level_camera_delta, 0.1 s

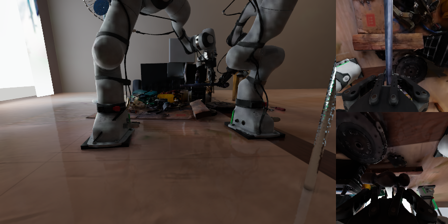R 355 52 1038, -62 79 4, -8 -1 -100, 50. L 311 49 1042, 13 99 -1, 8 0 100, 21. Camera 245, 0 23 97, 100 0 0

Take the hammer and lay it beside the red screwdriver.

R500500500500500500460 L500500500500500500480
